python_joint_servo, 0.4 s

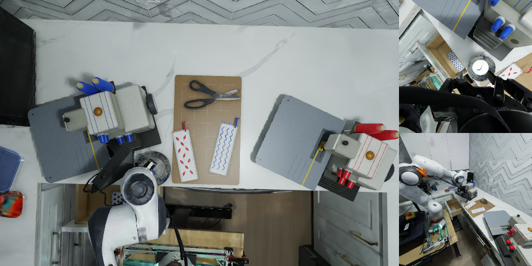R joints 29 -24 -15 -139 6 118 136, 407 132 144, -4 20 -98, 82 -56 -14, 72. Camera 536 -60 1147, 3 0 -100, 7 -100 0
arm.servo_j([0.502, -0.422, -0.264, -2.432, 0.103, 2.057, 2.376])
arm.gripper.move(0.072)

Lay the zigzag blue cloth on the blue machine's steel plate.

arm.servo_j([0.566, -0.110, -0.695, -2.148, 0.055, 2.060, 2.673])
arm.gripper.move(0.073)
